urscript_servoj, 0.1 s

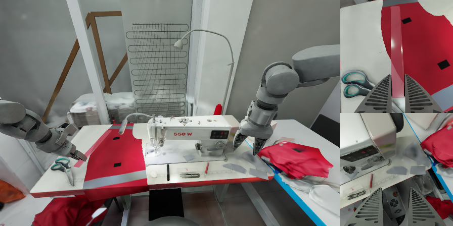R joints 76 -62 -159 -117 172 -24 -59, 309 -313 196, 15 -6 -99, -36 -93 0, 69. L joints -54 75 153 -90 -93 38 -6, 393 468 67, 37 -9 -92, -22 -97 0, 32. Base. Camera -117 26 630, 87 -3 -50, -3 -100 1
servoj([1.3339, -1.0793, -2.7695, -2.0437, 3.0030, -0.4192, -1.0302]) # right
rq_move(108) # right
servoj([-0.9432, 1.3148, 2.6688, -1.5746, -1.6303, 0.6601, -0.0998]) # left
rq_move(188) # left
set_base([0.000, 0.000, 0.0000])

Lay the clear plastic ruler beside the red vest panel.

rq_move(107) # right
servoj([-0.8533, 1.2152, 2.6294, -1.4567, -1.8142, 0.6386, -0.0429]) # left
rq_move(199) # left
set_base([0.000, 0.000, 0.0002])
